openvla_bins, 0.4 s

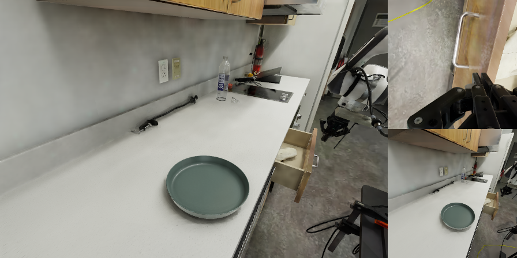R 621 46 903, -23 81 54, -89 -40 22, 7. Camera 633, 3 -88 -47

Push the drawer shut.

141 164 120 141 135 170 0
